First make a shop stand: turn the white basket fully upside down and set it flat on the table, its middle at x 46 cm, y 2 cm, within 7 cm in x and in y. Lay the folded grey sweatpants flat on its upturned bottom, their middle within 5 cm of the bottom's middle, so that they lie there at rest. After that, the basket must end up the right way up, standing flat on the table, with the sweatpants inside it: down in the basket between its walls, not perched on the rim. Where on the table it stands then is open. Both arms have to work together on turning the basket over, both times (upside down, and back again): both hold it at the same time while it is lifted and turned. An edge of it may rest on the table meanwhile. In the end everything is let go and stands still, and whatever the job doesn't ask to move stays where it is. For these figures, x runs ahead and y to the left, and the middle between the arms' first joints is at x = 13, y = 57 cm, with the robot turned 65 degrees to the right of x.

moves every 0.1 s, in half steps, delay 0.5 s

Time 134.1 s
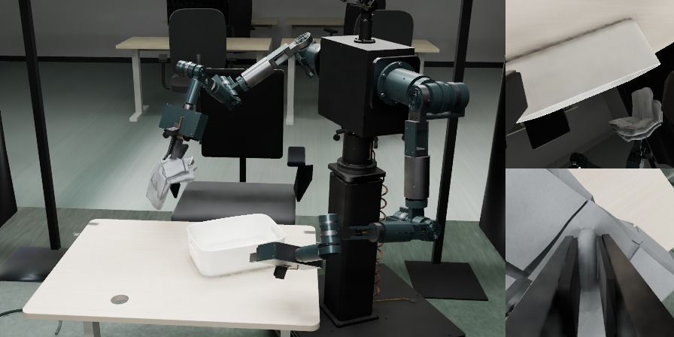C520 R437655706468588465419494558009e481631803 L509698617448548570415462463080e617672613

R585506431498492507492
R577506440500492506492
R566506451499494504492
R555504456
R543502464499498503492
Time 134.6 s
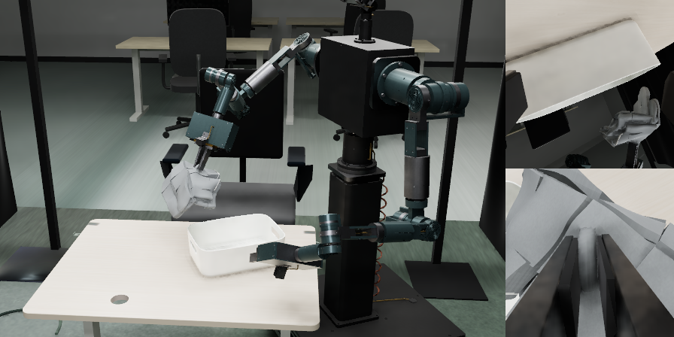C520 R460657687465586462415489552009e489635790 L509698617448548570415462463080e617672613

R535502473
R520500485
R505500496e494492500
Re492494503
hold
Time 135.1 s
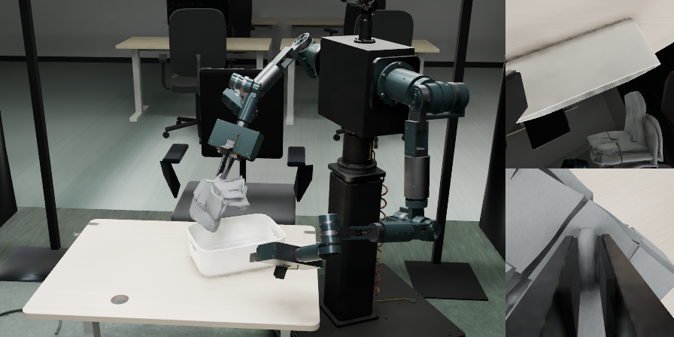C520 R477658673463584459414485548009e496636779 L509698617448548570415462463080e617672613

hold
hold
hold
hold
hold
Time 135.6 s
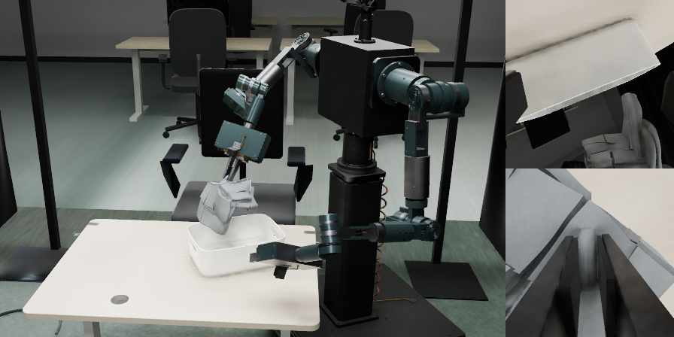C520 R482659670463583459413485547009e497635777 L509698617448548570415462463080e617672613

hold
hold
R500522500500498500492
R500544500
R498566501
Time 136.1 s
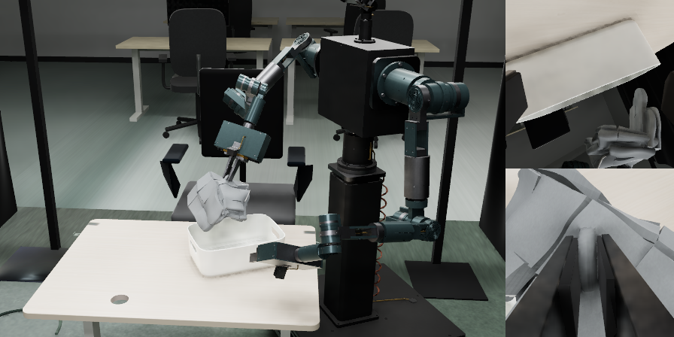C520 R481658670463583459413485548009e497635777 L509698617448548570415462463080e617672613

R498578501
R499588503
R499596503
R518592511503500495492
R538586519504500492492
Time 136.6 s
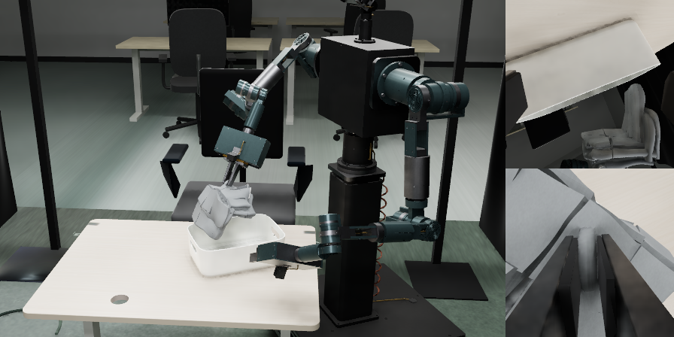C520 R481664670463583458413486547009e498637779 L509698617448548570415462463080e617672613

R539582521506500485492
R537578521508500480492e512516511
R525570517510500480492
R513564515510500480492
R510554511507500483492
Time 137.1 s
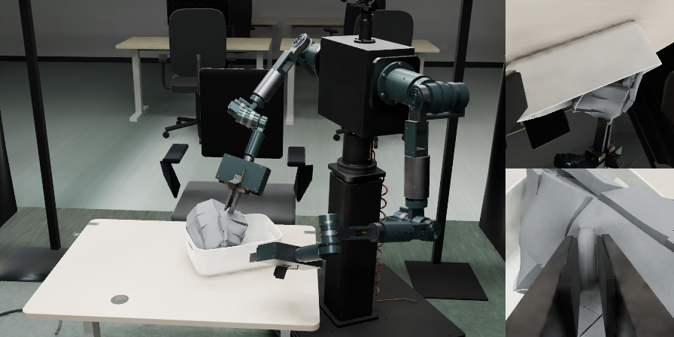C520 R483687671465584458413487547009e502646784 L509698617448548570415462463080e617672613

R508550512507498483492
R503532508504500488492
R499522504504500492492
R501514504
R501506502
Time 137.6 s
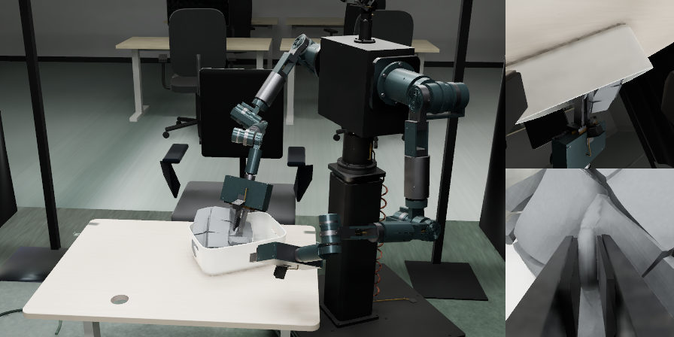C520 R489705674480591463412499547009e506650785 L509698617448548570415462463080e617672613

hold
R501502504
R501502504
R501504502
R501504502
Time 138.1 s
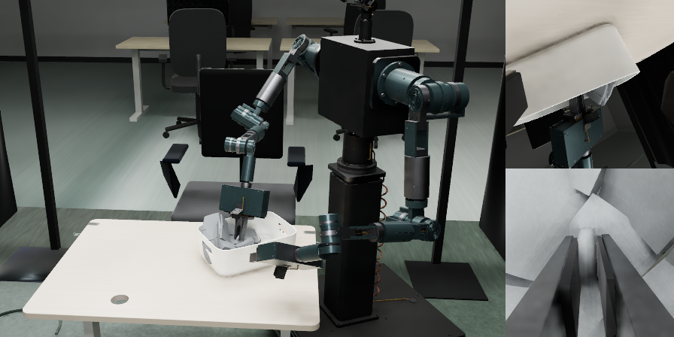C520 R490711675487593466412505547009e507650785 L509698617448548570415462463080e617672613

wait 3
R503486501499498503492
R502470499498496507492
R501452496497494509492
R500436494496494512492
R499420492492492515492
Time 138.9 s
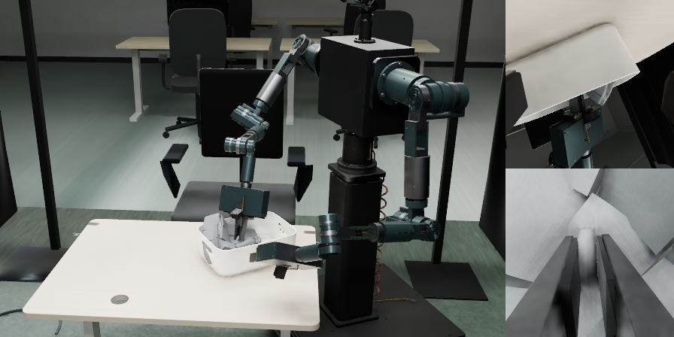C520 R490711675487593466412505547009e506650785 L509698617448548570415462463080e617672613

R501408489491490518492
R500412487491492518492
R500418487491492518492
R499432492494492515492
R499442492496494512492
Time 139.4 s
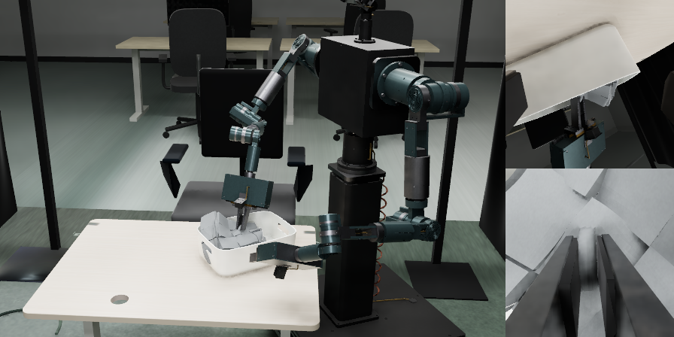C520 R491700675482592464409499542009e504649786 L509698617448548570415462463080e617672613

R501454491496496508492
R502464493496496506492
R499480498
R498496501
hold
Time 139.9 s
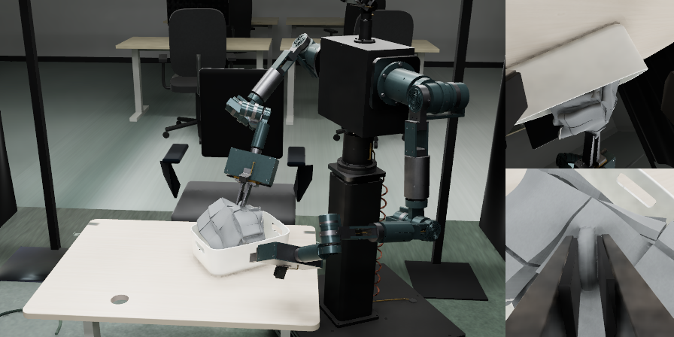C520 R491679673472585456407488536009e499644785 L509698617448548570415462463080e617672613

hold
hold
hold
hold
hold
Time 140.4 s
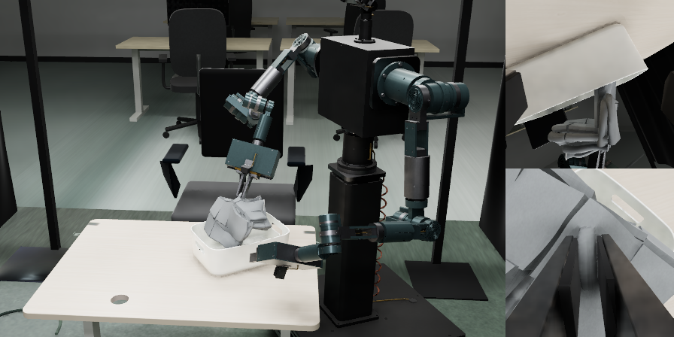C520 R491673672470583453407486534009e498642784 L509698617448548570415462463080e617672613

hold
hold
hold
hold
hold
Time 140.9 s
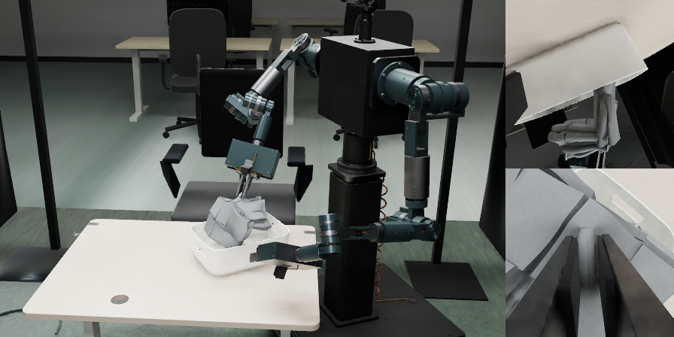C520 R491673672470583453407486534009e498642784 L509698617448548570415462463080e617672613

hold
hold
hold
hold
hold
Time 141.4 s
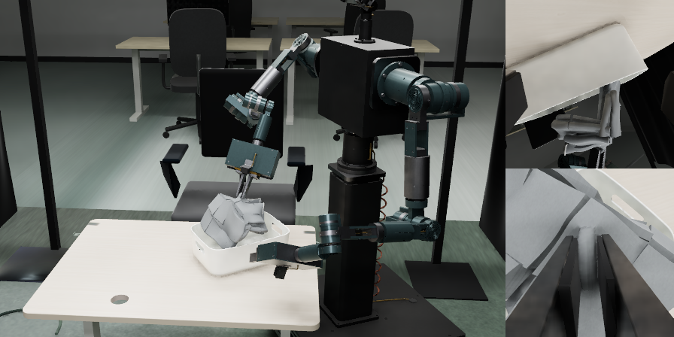C520 R491673672470583453407486534009e498642784 L509698617448548570415462463080e617672613

hold
hold
hold
hold
hold
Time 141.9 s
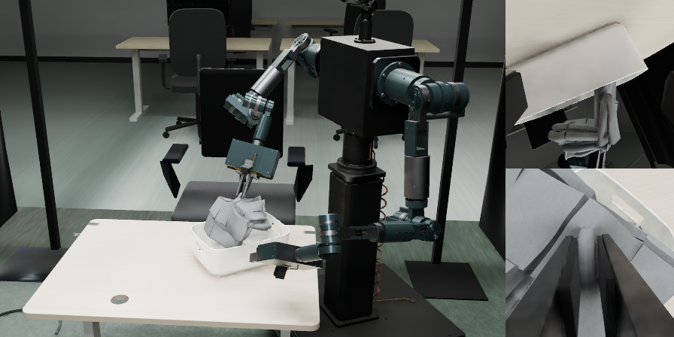C520 R491673672470583453407486534009e498642784 L509698617448548570415462463080e617672613

hold
hold
hold
hold
hold
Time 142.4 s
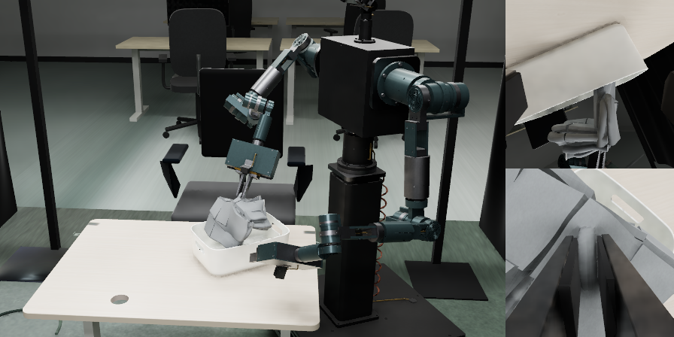C520 R491673672470583453407486534009e498642784 L509698617448548570415462463080e617672613

hold
hold
hold
hold
hold
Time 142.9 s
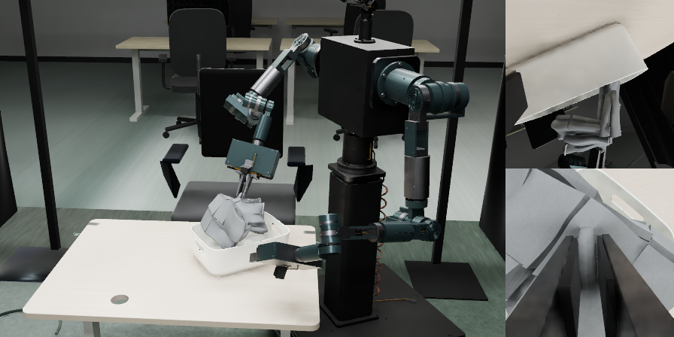C520 R491673672470583453407486534009e498642784 L509698617448548570415462463080e617672613

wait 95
R488500515
R476500529500502500492
R477520518
R484540501
R485554492
R481558487
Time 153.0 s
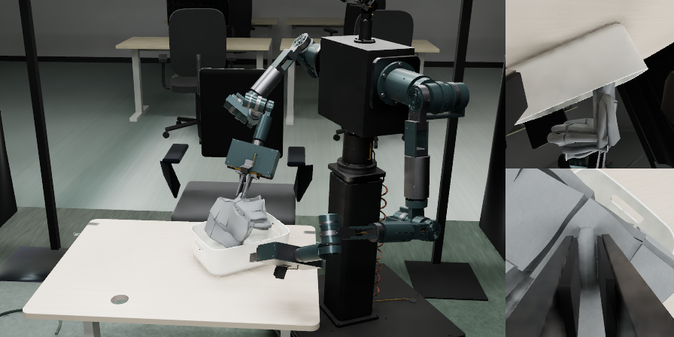C520 R491673672470583453407486534009e498642785 L509698617448548570415462463080e617672613

R487544492
R492528496
R497512499
hold
hold
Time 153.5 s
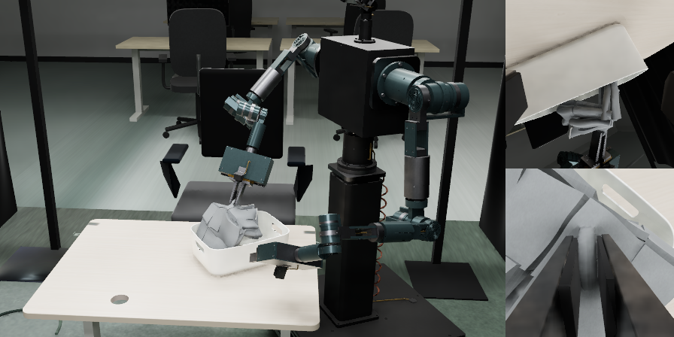C520 R485682674469583453407485535009e497644789 L509698617448548570415462463080e617672613

hold
hold
hold
R499508509
R498516520502500499492
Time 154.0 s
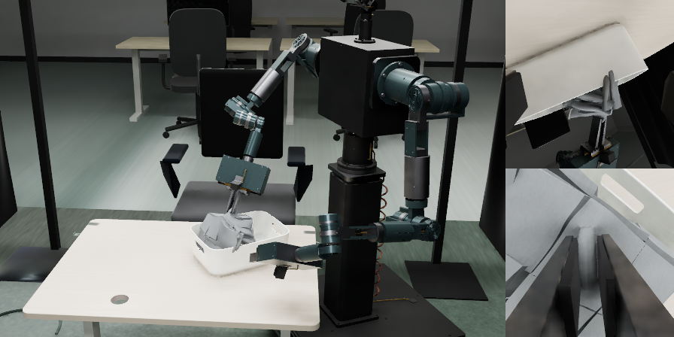C520 R483687673469583454408485535009e498646790 L509698617448548570415462463080e617672613

R513526521503500495492
R527534518504500492492
R532548519506500487492
R536562520509500482492
R527564516511500482492
R520560510513500481492
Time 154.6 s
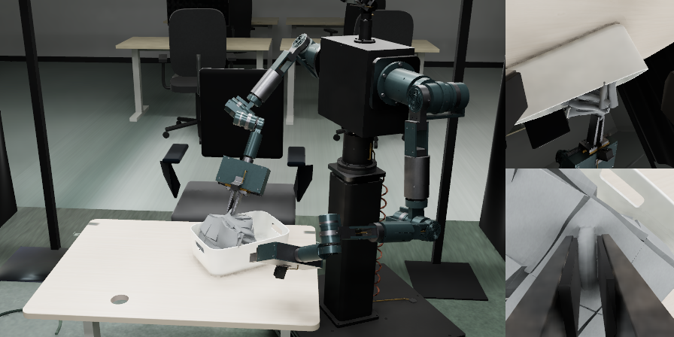C520 R484689675470584454407486535009e499647791 L509698617448548570415462463080e617672613

R513550506509500484492
R508542504508500485492
R505532503507500489492
R503522501504500492492
R502512499
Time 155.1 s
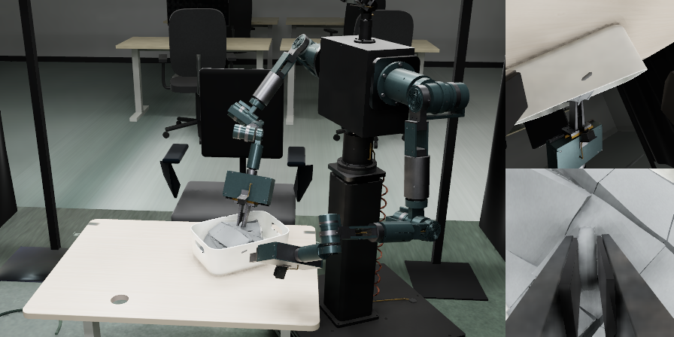C520 R492703679482590460406497534009e502651793 L509698617448548570415462463080e617672613

hold
hold
hold
hold
hold
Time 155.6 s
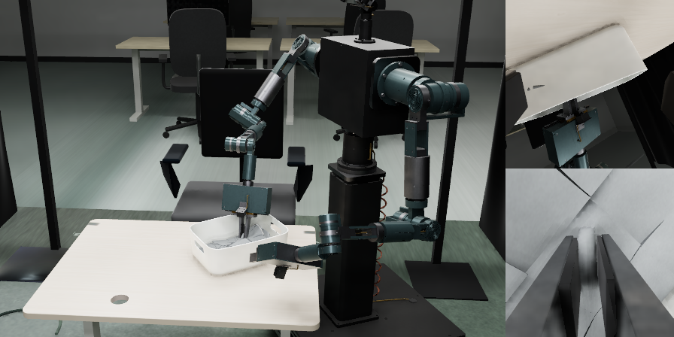C520 R493712680492594466406505534009e504651790 L509698617448548570415462463080e617672613

hold
R500498500500500500520
R500498500500500500520
R500494500500500500508
R500488500
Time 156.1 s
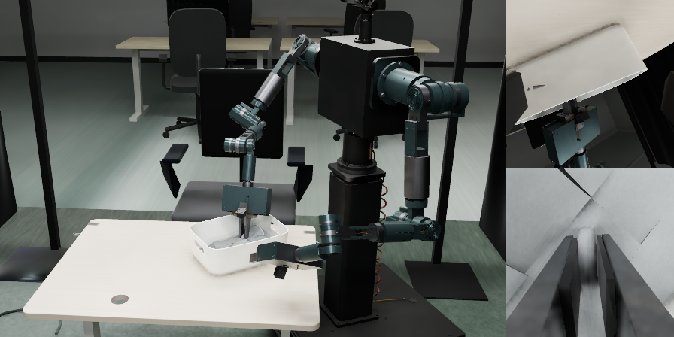C520 R493713680493594466406505534009e504651790 L509698617448548570415462463080e617672613

R500470500
R500456500
R497436499
R497422499
R496408506498500501508
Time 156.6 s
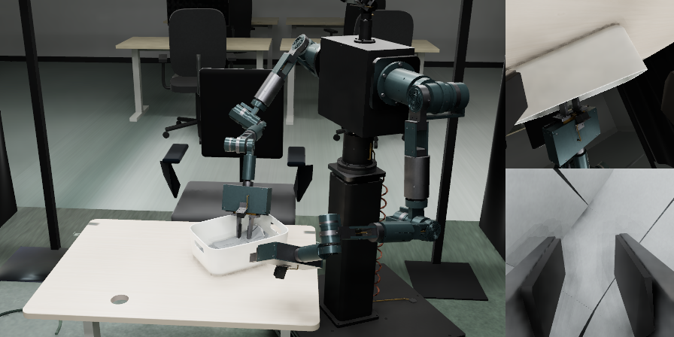C520 R493712680493594466406505534028e504651790 L509698617448548570415462463080e617672613

R492400515500500500508
R486408528501500502519
R482418535499500503517
R482434540498500501520
R480444541498500501516
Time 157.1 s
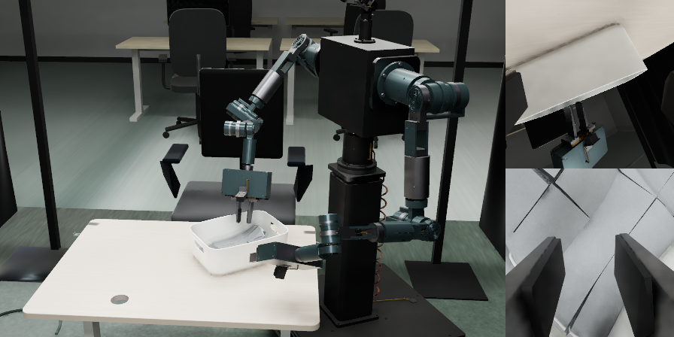C520 R494696681493594466406505534031e500647789 L509698617448548570415462463080e617672613

R484456535500500500515
R487462530500500500511
R492480515
R497496503
hold
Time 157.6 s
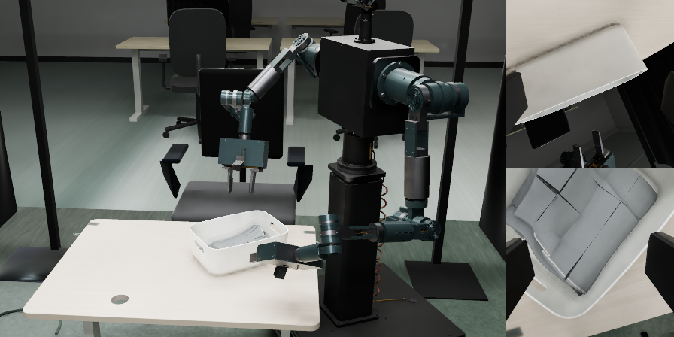C520 R490675689493594466406505534067e493641792 L509698617448548570415462463080e617672613

hold
hold
hold
hold
hold
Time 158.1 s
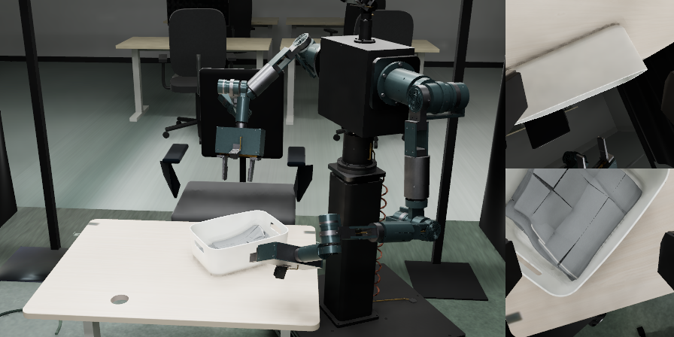C520 R488668694493594466406505534080e490640795 L509698617448548570415462463080e617672613

hold
hold
hold
hold
hold
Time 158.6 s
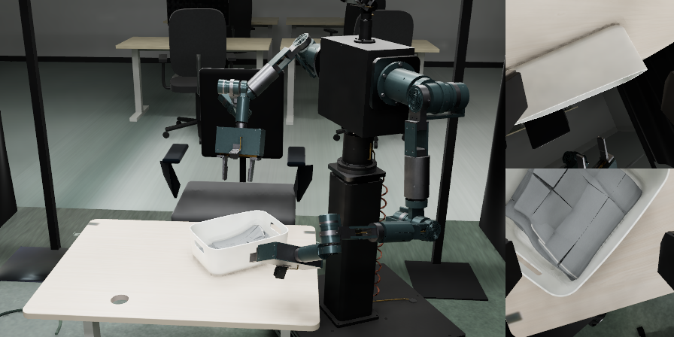C520 R488669694493594466406505534080e490640795 L509698617448548570415462463080e617672613

hold
hold
hold
hold
hold
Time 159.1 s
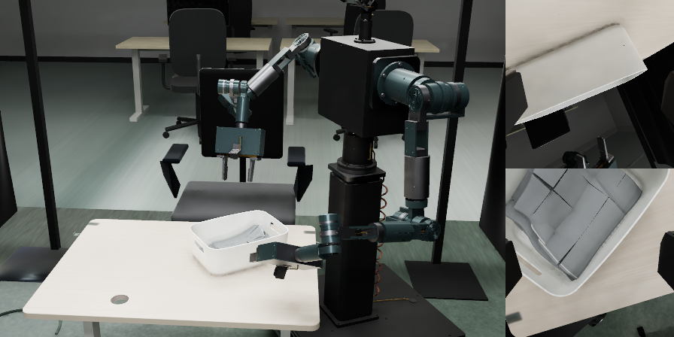C520 R488669694493594466406505534080e490640795 L509698617448548570415462463080e617672613

done
